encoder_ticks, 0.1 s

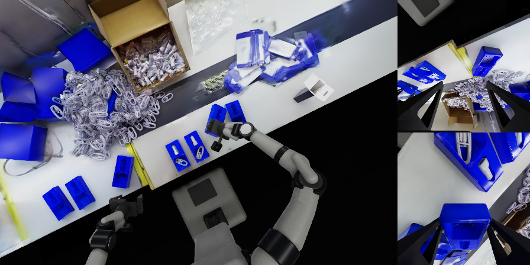R joints -53 59 -72 -85 -28 -22 -32, 452 -235 82, 23 29 -93, 67 64 37, 79. L joints -79 77 -97 -116 -97 -33 -6, 335 254 175, 34 -16 -93, 42 91 0, 89. Camera 380 -109 1079, 10 -5 -99, -44 -90 0
1447,2715,1226,1083,1730,1799,1681,79,1146,2929,944,732,946,1672,1976,89

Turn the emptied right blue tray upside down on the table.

1469,2745,1248,1081,1806,1779,1732,76,1146,2929,944,732,946,1672,1976,90
